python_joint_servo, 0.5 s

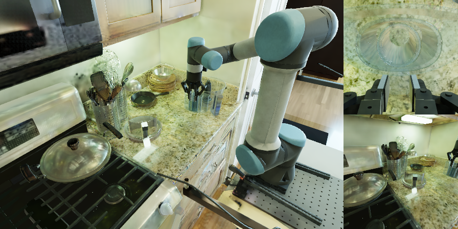R joints -205 -87 115 -118 -90 52, 482 -76 159, 0 0 -100, -97 -23 1, 21. Camera -47 757 755, 51 -63 -59, -78 -63 0
arm.servo_j([-3.574, -1.512, 2.010, -2.066, -1.573, 0.903])
arm.gripper.move(0.021)

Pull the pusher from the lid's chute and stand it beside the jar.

arm.servo_j([-3.583, -1.444, 2.085, -2.209, -1.573, 0.900])
arm.gripper.move(0.004)
